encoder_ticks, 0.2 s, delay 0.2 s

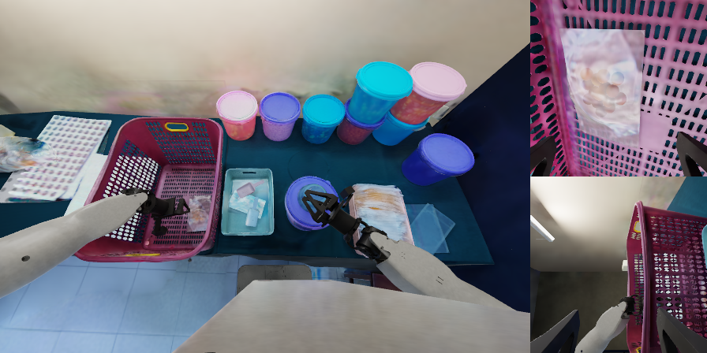R joints 22 -52 29 126 -117 -5 12, 358 -69 352, 64 77 -1, 0 0 -100, 59. L joints 14 75 -58 -94 -76 -41 11, 381 432 107, 7 -28 -96, -7 96 -29, 90. Torso joints -94. Base. Head 0 63. Camera 160 59 893, 44 0 -90, 0 -100 0
2297,1461,2373,3483,720,1995,2183,59,2212,2902,1393,980,1186,1586,2169,90,-94,0,0,2048,2048,2767

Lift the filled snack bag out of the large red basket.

2297,1461,2373,3483,720,1995,2183,60,2245,2820,1369,1095,1065,1528,2054,90,-94,0,0,2048,2048,2767
